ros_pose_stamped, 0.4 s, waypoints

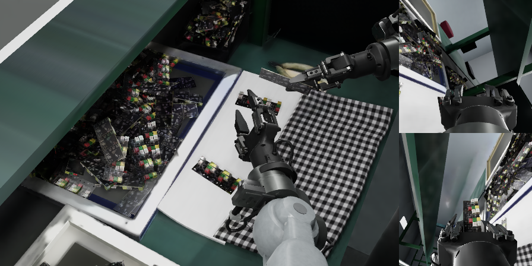R 313 -159 191, 71 70 -9, 18 -30 -94, 39. L 373 -59 199, 63 -78 -7, -26 -29 92, 53. Camera 149 550 889, 30 -56 -77, -88 -47 0
right_pose: {position: {x: 0.3128, y: -0.1594, z: 0.1913}, orientation: {x: -0.721, y: 0.163, z: -0.363, w: 0.567}}
right_gripper: {position: 0.0385}
left_pose: {position: {x: 0.3734, y: -0.0588, z: 0.1995}, orientation: {x: 0.724, y: 0.103, z: 0.351, w: 0.585}}
left_gripper: {position: 0.0531}

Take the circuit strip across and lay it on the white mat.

right_pose: {position: {x: 0.3353, y: -0.1699, z: 0.1526}, orientation: {x: -0.819, y: 0.075, z: -0.401, w: 0.403}}
right_gripper: {position: 0.0000}
left_pose: {position: {x: 0.4141, y: -0.0079, z: 0.1645}, orientation: {x: 0.811, y: -0.047, z: 0.379, w: 0.443}}
left_gripper: {position: 0.0536}
